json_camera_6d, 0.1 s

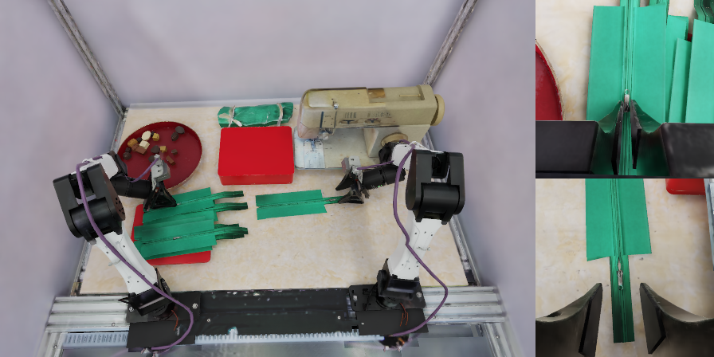R 229 50 1029, -87 29 40, -4 -85 52, 41. L -299 73 1024, 83 17 53, 27 71 -65, 8. Camera 954, -2 -51 -86
{"right": {"position": [0.229, 0.050, 1.029], "rotation": [-0.490, -0.439, -0.753, -0.039, -0.852, 0.522], "gripper": 0.041}, "left": {"position": [-0.299, 0.073, 1.024], "rotation": [0.493, -0.680, -0.543, 0.270, 0.713, -0.648], "gripper": 0.008}}

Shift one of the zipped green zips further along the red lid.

{"right": {"position": [0.229, 0.050, 1.029], "rotation": [-0.491, -0.438, -0.753, -0.040, -0.852, 0.521], "gripper": 0.042}, "left": {"position": [-0.298, 0.066, 1.012], "rotation": [0.486, -0.681, -0.548, 0.275, 0.714, -0.644], "gripper": 0.000}}
